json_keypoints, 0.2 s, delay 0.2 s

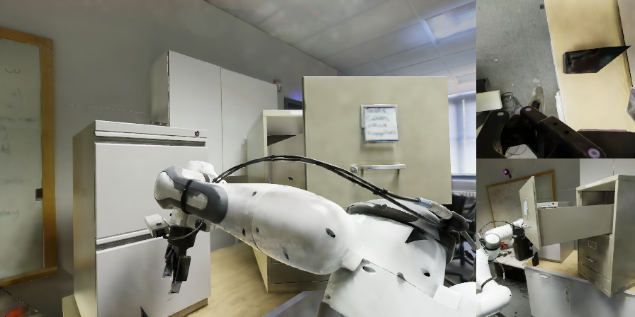R 672 301 223, 8 25 -96, 99 -13 4, 84. Camera 43 514 555, 81 -58 2, -58 -81 -3
{"arm": {"points": [662.7, 270.5, 338.8, 620.5, 307.8, 220.9, 723.1, 294.2, 225.4]}}

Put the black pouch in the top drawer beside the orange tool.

{"arm": {"points": [687.4, 269.1, 288.4, 642.9, 311.1, 172.9, 745.9, 299.8, 175.6]}}
